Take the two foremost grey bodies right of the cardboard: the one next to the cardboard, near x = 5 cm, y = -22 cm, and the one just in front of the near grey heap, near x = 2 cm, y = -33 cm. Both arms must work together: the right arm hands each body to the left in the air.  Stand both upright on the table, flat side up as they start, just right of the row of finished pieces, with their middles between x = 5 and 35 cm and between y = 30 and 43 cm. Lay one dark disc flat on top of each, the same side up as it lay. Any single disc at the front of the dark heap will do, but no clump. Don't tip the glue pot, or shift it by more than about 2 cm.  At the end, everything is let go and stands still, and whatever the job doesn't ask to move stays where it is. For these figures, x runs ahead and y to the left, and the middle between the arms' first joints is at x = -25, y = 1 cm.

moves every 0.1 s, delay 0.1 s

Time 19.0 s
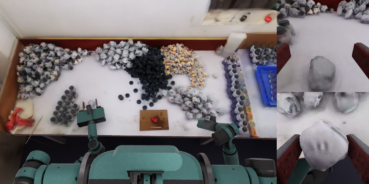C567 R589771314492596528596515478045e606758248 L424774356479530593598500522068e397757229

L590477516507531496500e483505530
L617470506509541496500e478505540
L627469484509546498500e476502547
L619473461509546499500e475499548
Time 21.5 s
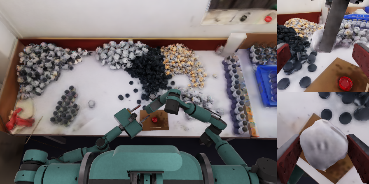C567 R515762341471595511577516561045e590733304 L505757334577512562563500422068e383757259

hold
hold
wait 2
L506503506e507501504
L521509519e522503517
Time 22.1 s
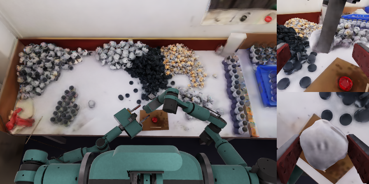C567 R514762341472596511577515562045e590731306 L505758334577513562563500422068e384757260

L532511528e532502528
L526506524e526501524
L511500511e511500510
L502499503
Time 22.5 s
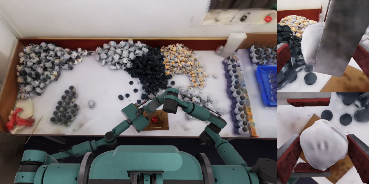C567 R514762341472596511577515562045e590731306 L515763343577513562563501422068e392758267

hold
hold
hold
L500500500500500500460
L500500500500500499460
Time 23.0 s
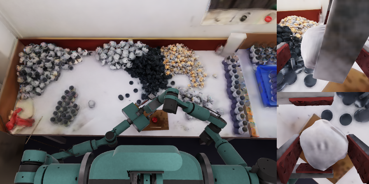C567 R514762341472596511577515562045e590731306 L515762343577513562563501422060e393758268

L500500500500500499460
L500500500500499500460
L500500500500500500460
L500500500500500500460
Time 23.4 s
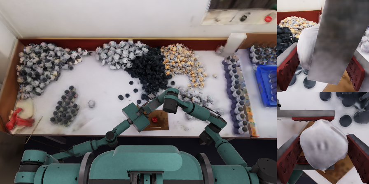C567 R514761342472595511577515562045e590731306 L516762343577512562563501422041e393758267

hold
hold
hold
hold
R500500500500500500514
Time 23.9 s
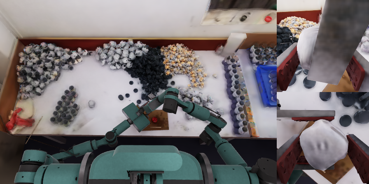C567 R514761342472595511577515562045e590731306 L515762343577512562563501422041e393758267

R500500500500500500513
R500500500500500500508
hold
hold
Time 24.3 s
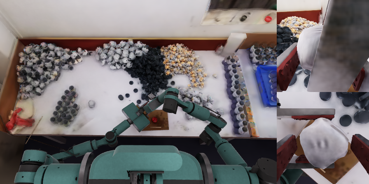C567 R514761342472595511577515562058e590731306 L515762344577512563563501422041e393758267

hold
R502494500
R503489499
R503488499
R504488499
R504487499
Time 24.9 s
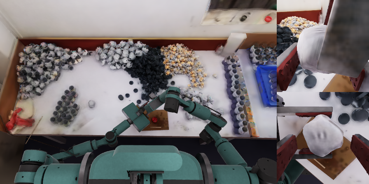C567 R515758341472596510577515562058e590730307 L515762344577512563563501422041e393758267

R503488499
R502493500
hold
hold
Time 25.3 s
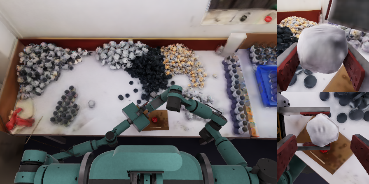C567 R516754341472596511577515562058e590728308 L515762344577512563563501422041e393758267

hold
L490505503499497500490e496500496
L463519509496489501490e486501483
L429534513493478503490e475500467
L400540510492471503490e467497455
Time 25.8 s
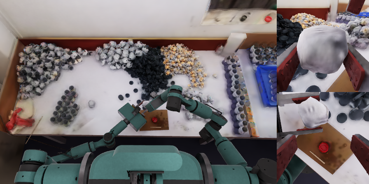C567 R517754341472596511577515562058e590728308 L504766347568515572573498431041e389758261

L380537501493467503490e461491448
L372526490497466504490e459485447
L378511480501469503490e461479451
L395497477504475503490e466478459
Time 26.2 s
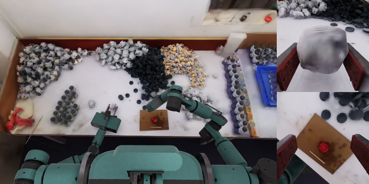C567 R517754341472596510577515562058e590728308 L452779348525523594597497475041e373754242

L422490478505482502490e474480470
L456491485504490501490e485487483
L484497494501496501490e494495494
L498500498
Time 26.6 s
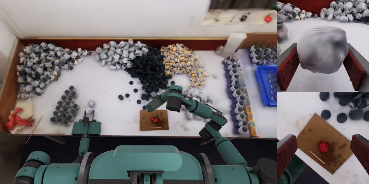C567 R517754341472596510577515562058e590728308 L423776341502518598600500498041e363747230

hold
hold
hold
R504497500500502500500 L500505500496500500490
R509494500500504500500 L500510500492500500490
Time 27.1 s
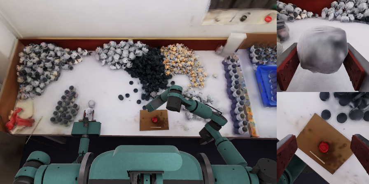C567 R517753341472596511577515562058e590728308 L423777341501519598600500499041e363747230

R511493500500505500500 L500511499495500500490
R511493500500505500500 L500510499
R511493500500504500500 L500510500
R511493500500504500500 L500510500
